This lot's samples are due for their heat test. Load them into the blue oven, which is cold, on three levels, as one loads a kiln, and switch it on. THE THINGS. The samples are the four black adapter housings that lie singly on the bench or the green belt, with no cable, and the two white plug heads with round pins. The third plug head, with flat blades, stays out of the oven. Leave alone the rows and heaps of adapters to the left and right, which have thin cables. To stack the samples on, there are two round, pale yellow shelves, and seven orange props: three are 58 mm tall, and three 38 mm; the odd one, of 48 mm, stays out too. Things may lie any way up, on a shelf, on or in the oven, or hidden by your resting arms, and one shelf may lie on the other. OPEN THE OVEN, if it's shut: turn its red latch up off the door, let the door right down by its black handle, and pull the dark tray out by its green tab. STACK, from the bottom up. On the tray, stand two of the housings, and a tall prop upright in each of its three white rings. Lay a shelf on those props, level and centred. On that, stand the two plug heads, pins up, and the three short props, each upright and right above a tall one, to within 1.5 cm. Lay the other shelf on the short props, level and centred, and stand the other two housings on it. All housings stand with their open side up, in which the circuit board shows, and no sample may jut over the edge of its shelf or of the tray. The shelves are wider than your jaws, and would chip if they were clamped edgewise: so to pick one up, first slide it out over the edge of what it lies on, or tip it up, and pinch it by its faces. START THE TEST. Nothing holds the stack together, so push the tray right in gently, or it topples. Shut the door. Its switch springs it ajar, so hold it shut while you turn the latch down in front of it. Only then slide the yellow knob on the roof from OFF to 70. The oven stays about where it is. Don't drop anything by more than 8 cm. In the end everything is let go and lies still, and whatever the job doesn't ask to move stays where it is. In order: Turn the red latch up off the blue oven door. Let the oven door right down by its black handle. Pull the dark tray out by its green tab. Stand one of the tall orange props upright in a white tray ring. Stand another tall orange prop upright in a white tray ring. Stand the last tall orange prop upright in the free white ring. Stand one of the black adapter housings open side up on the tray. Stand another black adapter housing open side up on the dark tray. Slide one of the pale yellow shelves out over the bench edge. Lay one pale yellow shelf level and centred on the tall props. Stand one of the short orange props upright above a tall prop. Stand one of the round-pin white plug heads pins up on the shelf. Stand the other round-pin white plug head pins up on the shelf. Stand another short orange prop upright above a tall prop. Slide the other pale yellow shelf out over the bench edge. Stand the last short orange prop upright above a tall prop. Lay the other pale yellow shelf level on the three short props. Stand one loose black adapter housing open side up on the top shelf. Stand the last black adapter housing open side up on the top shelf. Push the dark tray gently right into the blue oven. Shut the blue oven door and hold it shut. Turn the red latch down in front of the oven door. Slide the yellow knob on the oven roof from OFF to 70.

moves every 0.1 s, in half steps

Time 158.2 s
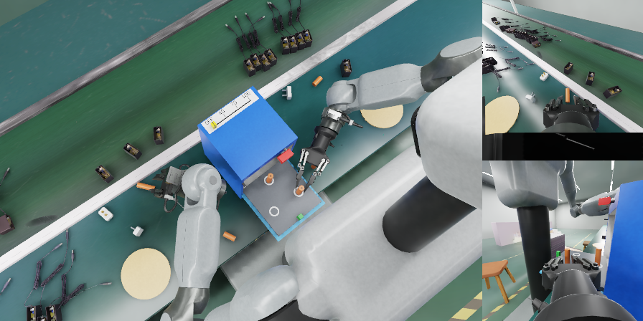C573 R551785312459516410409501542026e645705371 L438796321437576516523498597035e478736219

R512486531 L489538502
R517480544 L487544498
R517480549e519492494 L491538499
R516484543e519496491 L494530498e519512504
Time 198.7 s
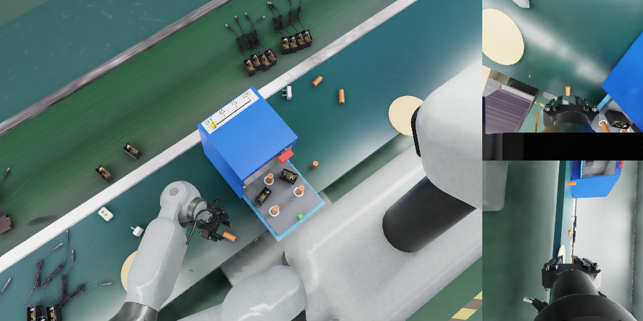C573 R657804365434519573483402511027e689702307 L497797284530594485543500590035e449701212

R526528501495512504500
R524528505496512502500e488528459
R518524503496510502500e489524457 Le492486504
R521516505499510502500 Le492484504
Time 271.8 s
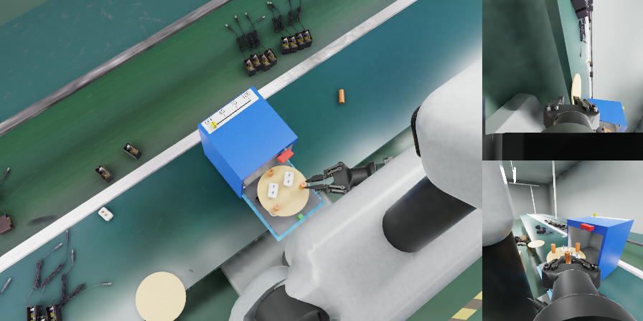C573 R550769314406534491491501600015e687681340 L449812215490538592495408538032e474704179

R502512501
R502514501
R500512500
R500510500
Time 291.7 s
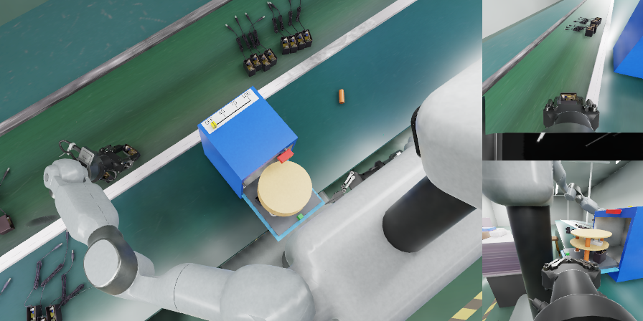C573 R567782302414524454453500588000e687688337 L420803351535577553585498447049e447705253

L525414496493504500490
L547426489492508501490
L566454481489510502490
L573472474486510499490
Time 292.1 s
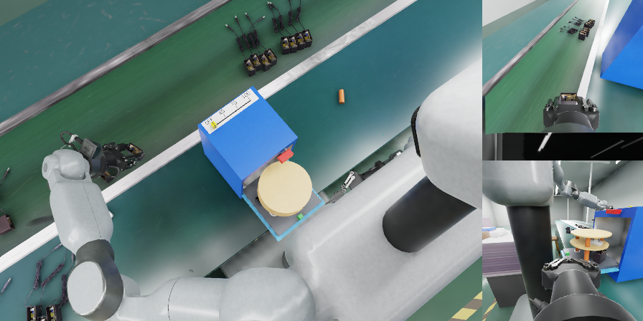C573 R567782302414524454453500588000e687688337 L429792347537581545583493445049e443698243

L549478486491508499490
L546480484490508500490
L553484471484508501490
L567478469484510501490
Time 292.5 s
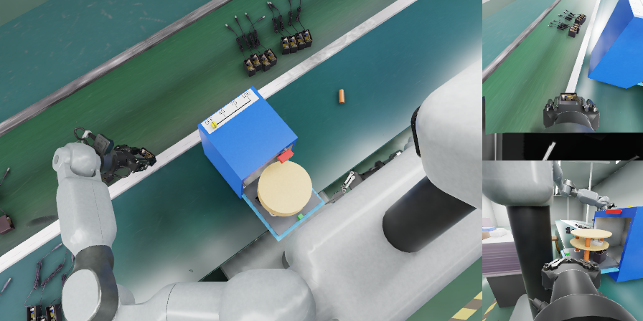C573 R567782302414524454453500588000e687688337 L439788341539585535580487442049e442695239

L546484484490508500490e499498487
L544484480490508500490e500500493
L551482473486506499490
L565478468484510498490
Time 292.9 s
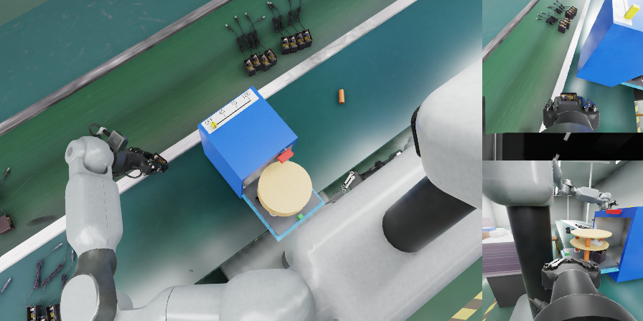C573 R567782302414524454453500588000e687688337 L449785335541588524577481439049e441694237

L541486480490508500490
L540486479492508501490
L551482467487508501490
L563478464486510499490
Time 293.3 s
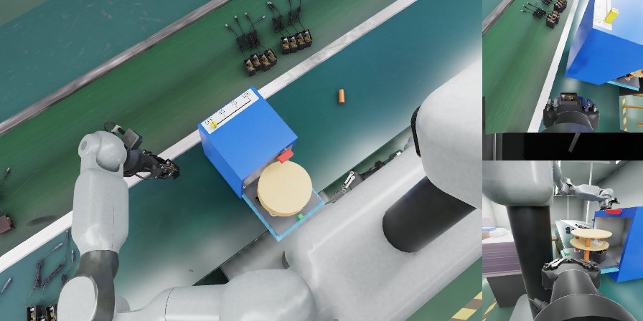C573 R567782302414524454453500588000e687688337 L459782329542590514574475437049e440692236

L538486481493508500490
L537486480496506499490
L546482467493508500490e493474490
L561478463493510500490e493470490
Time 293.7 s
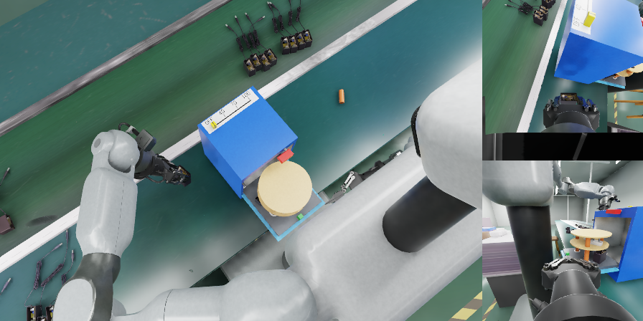C573 R567782302414524454453500588000e687688337 L468779323543590507570472435049e440689234

L537486480497506500490
L536488477498506499490
L548484468498506499490
L562478461498508499490
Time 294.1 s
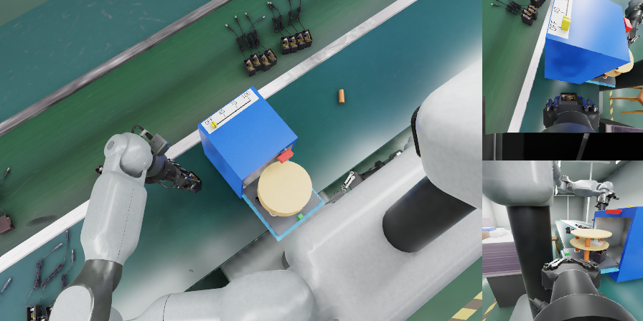C573 R567782302414524454453500588000e687688337 L476776317544590504568470433049e439686231

L564476460501506498490e490450480
L560474462503506500490
L555476458503506502490
L559474459
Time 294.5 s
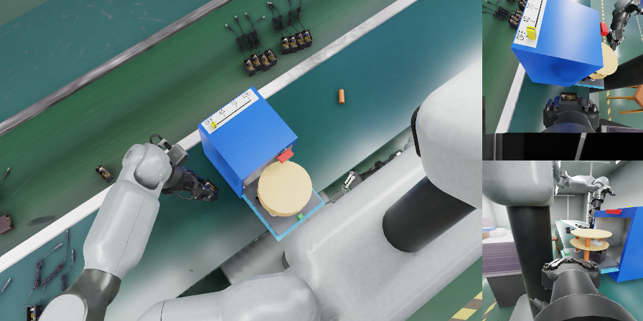C573 R567782302414524454453500588000e687688337 L489771310544590505566471430049e438675227

L557472455502504501490
L554472455503506500490
L534482470
L534480473e501462496
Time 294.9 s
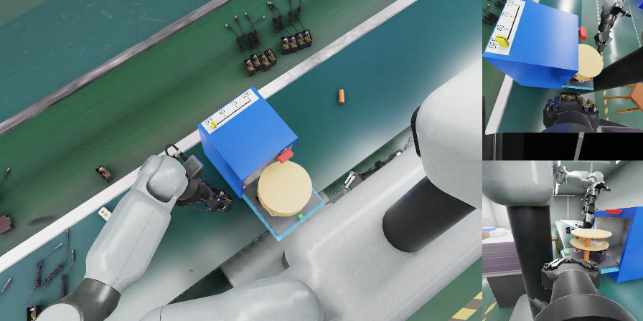C573 R567782302414524454453500588000e687688337 L498767303545589505564472429049e437666224

L542474469e501442496
L555468458502504501490
L537478472
L540478475
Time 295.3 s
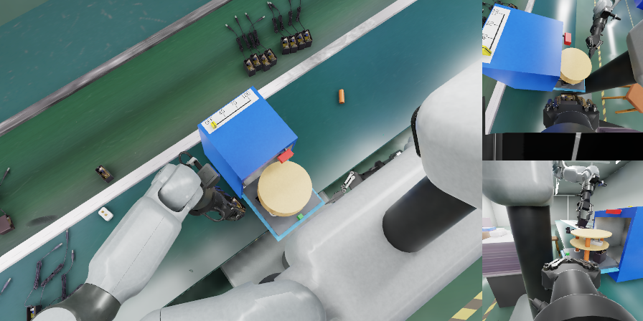C573 R567782302414524454453500588000e687688337 L506762297545589506564473428049e438657223

L549474473503500500490e504454501
L560468464504504501490
L538478478
L543480492506504499490
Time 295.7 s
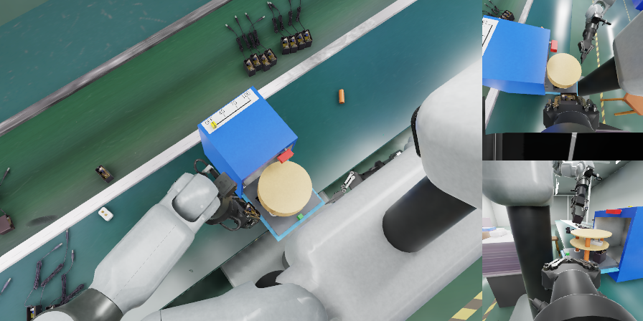C573 R567782302414524454453500588000e687688337 L516757293545589508563475427049e439651223

L555478503510504500490e500474527
L572472500511506498490e499470539
L544484497506506499490
L541492515511504498490
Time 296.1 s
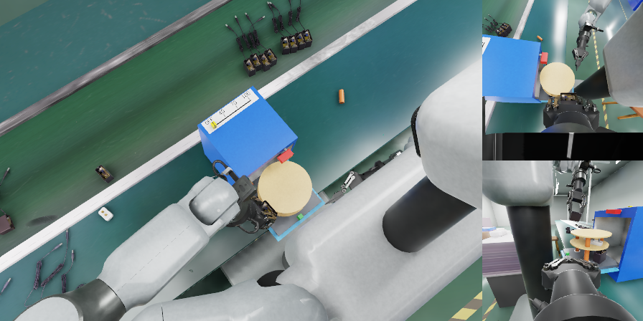C573 R567782302414524454453500588000e687688337 L526753294546588513561479424049e438647229

L548492539520502497490
L562490540522506494490e498482568
L538494525514504495490e502466558
L530500524512502497490
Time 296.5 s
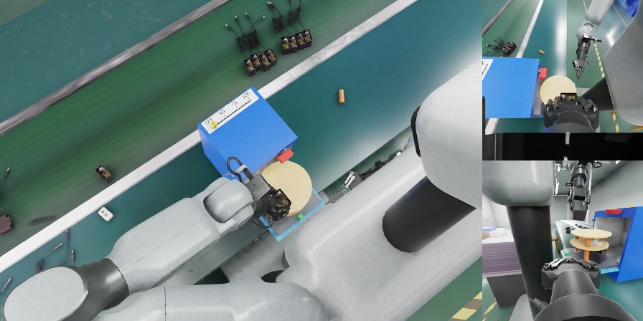C573 R567782302414524454453500588000e687688337 L535752302549584524560487421049e438645239

L538502542521502495490
L548502542521504495490
L531502525512502497490e502502546
L523508519510502497490e503500544
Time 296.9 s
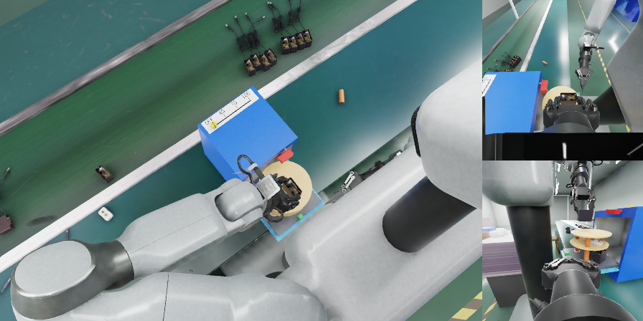C573 R567782302414524454453500588000e687688337 L543752309552578533559495419049e438648248

L519516521508500499490
L519518518506500499490
L517512517506500499490
L509506514
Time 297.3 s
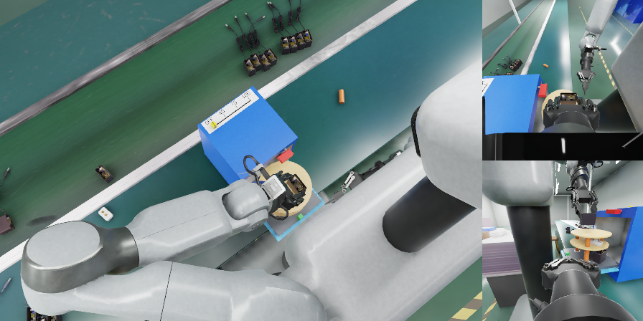C573 R567782302414524454453500588000e687688337 L546755312553577536559498419049e438651255

L506510509
L503512510
L503514507
L503514507
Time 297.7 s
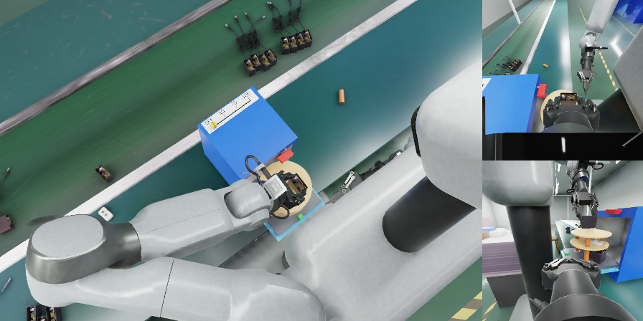C573 R567782302414524454453500588000e687688337 L547758313553576537559498419049e438653257

L503514507
L501512506
L499506504
L499502504
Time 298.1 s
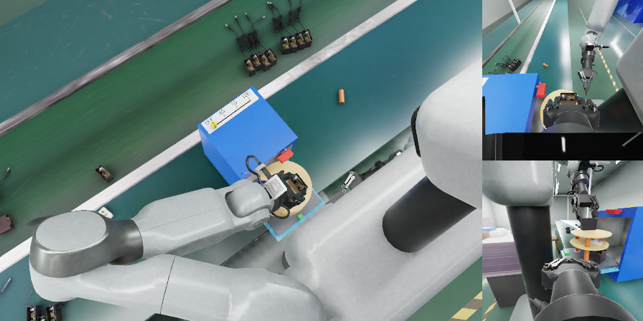C573 R567782302414524454453500588000e687688337 L547759313553576537559498419049e439654259

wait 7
L500504500
L500510500
L500512500
L498514499
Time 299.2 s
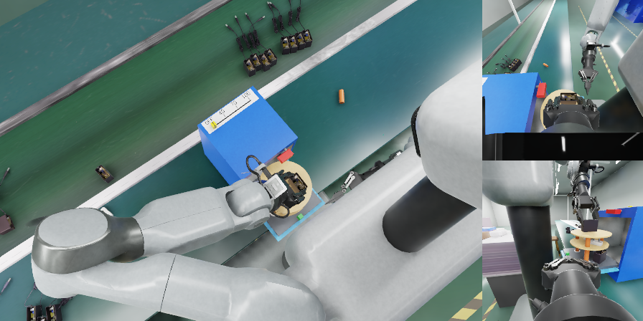C573 R567782302414524454453500588000e687688337 L548761314553576537559499419049e439655260

L500512497
L500510497
L501506498500502500514
L500502497500502500510
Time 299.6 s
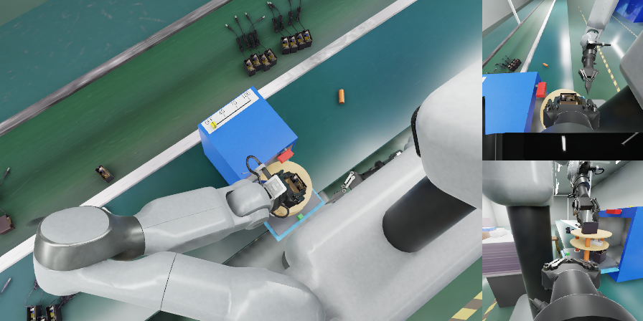C573 R567782302414524454453500588000e687688337 L548762314553576537558499419054e439656261

L500502497498500499507
hold
hold
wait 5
L489492492
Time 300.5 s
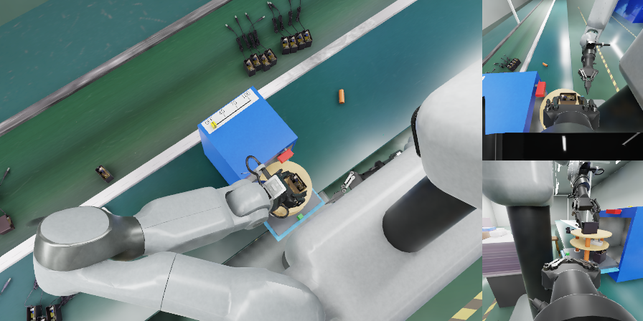C573 R567782302414524454453500588000e687688337 L547762314553576537558498419058e439655259

L481484486
L468472477
L459466468
L450478464490490503500
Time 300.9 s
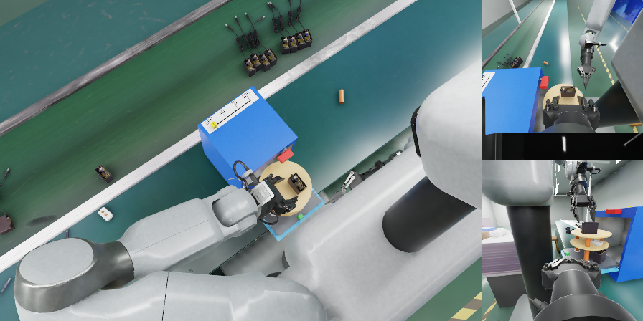C573 R567782302414524454453500588000e687688337 L541758310553576536558498419058e437650247

L445492460482480504500
L463498473486484502500e502494440
L461504472486482502500e503498445
L451512462481478506500
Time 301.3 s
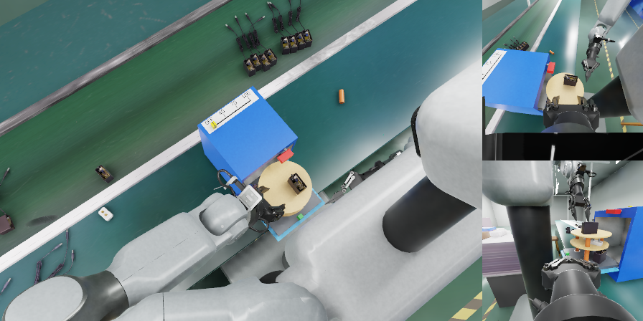C573 R567782302414524454453500588000e687688337 L531758303547581534569490428058e438648233

L464508471486484505500
L462508478489484505500
L445514473488476506500e510486458
L455512480491480506500e509476477
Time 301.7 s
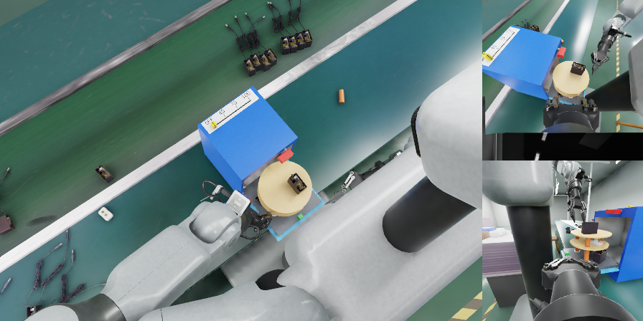C573 R567782302414524454453500588000e687688337 L520761297538587532580486442058e440646222

L452512488491482506500
L440516494491478506500
L437516499493478507500
L437516506495478506494e505472504
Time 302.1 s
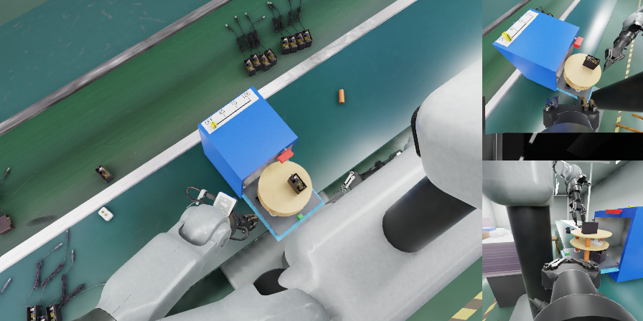C573 R567782302414524454453500588000e687688337 L509763296530590532589486456058e441645217

L432518515497476508494e503462520
L425522515497476510500
L430520519499476509500
L430520521500476507500e500484517
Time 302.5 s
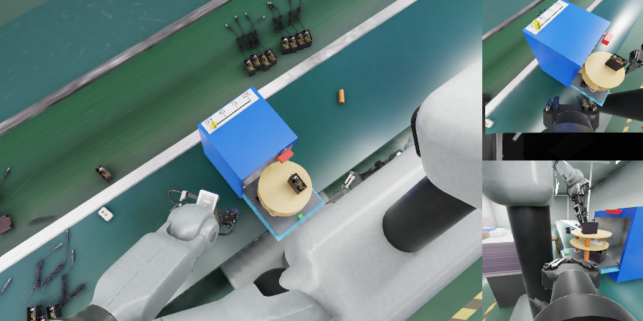C573 R567782302414524454453500588000e687688337 L496767299519592535596490473053e441642219

L431520524501476506500e499480526
L455514512499488504500
L456514513501488506495
L444520519501480506495
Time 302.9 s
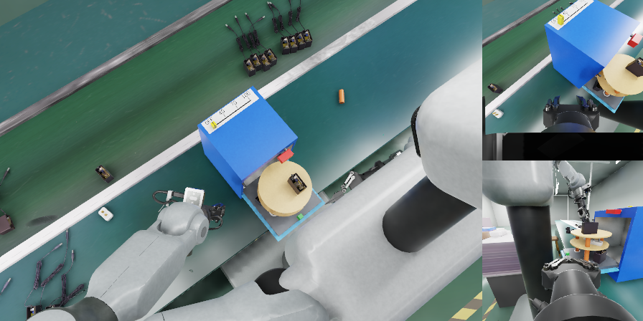C573 R567782302414524454453500588000e687688337 L487770302513592537598493483052e441640222

L431522524503476507500e496506512
L456512517502486504500e498498513
L456514513502486504500
L445522515504480505500
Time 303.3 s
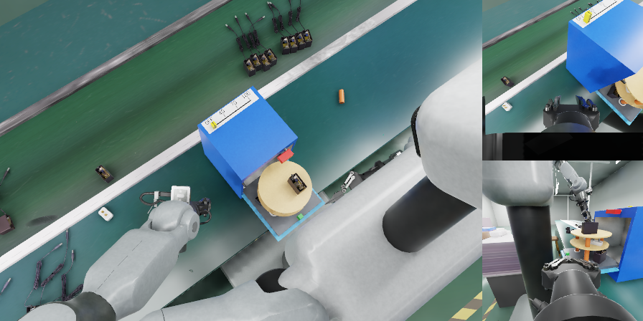C573 R567782302414524454453500588000e687688337 L474775306504592540600497498049e440642223

L432524520505478506500
L458514514503488502500
L455514514503486502500
L443518518506480505500
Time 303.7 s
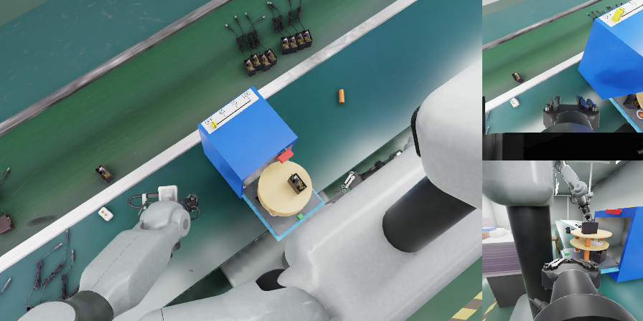C573 R567782302414524454453500588000e687688337 L464778309496591542599499511049e440645224

L429524520505478506500
L459514512503486502500
L455512514505488504500e496522495
L444518519506484505500e497526498
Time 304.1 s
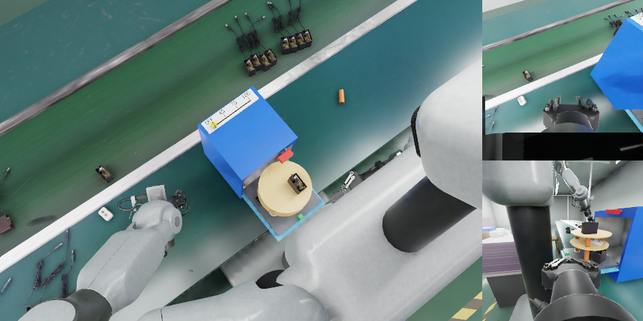C573 R567782302414524454453500588000e687688337 L454782312489589544597501522049e439649224

L429524520506478505500
L458514514503488502500
L455514514505488504500
L443518521506484505500
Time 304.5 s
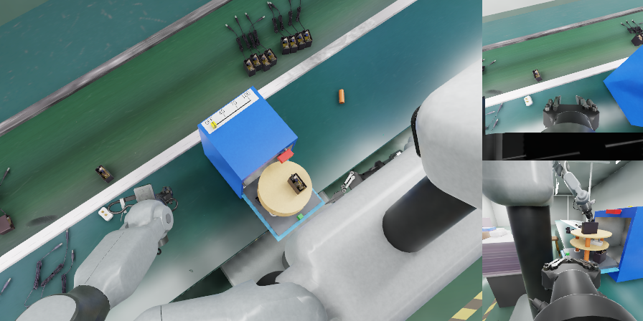C573 R567782302414524454453500588000e687688337 L443786315482587546594501534049e438652226

L429524520506480505500
L457512516503488502500
L455512514505488504500e496520505
L445518522508484503500e496526509
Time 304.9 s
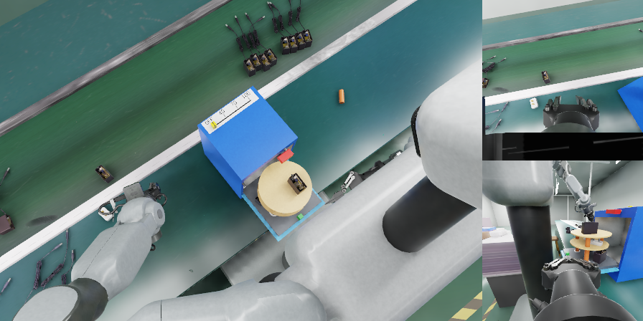C573 R567782302414524454453500588000e687688337 L432790318475585547590502544049e437656229

L430524519508480503500
L456514513505488504500
L457512516505488504500
L446518520508482503500
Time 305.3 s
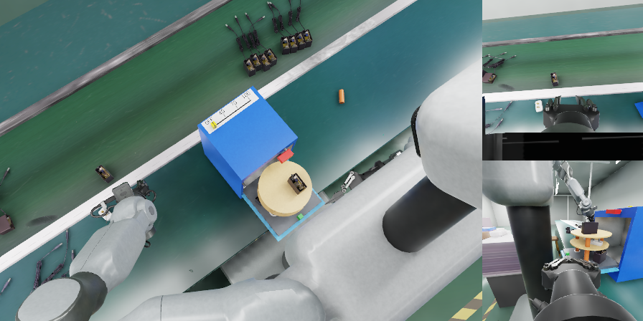C573 R567782302414524454453500588000e687688337 L423793320469583547585501553049e436659231

L436518523508482506500
L459514515505488504500
L466510513505490504500e499522504
L465510514506490502500e499524504
